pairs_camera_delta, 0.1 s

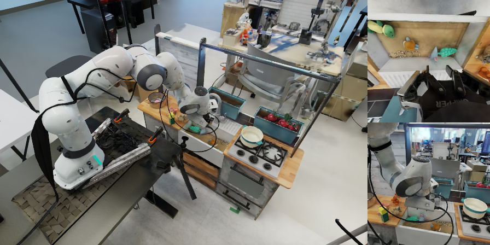R 135 0 1355, 15 48 86, -83 -42 37, 54. Camera 1152, 0 -70 -71

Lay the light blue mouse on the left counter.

position x=+6 y=+5 z=+6 rotation rx=+1.0 ry=-0.4 rz=-1.7 grip=+1
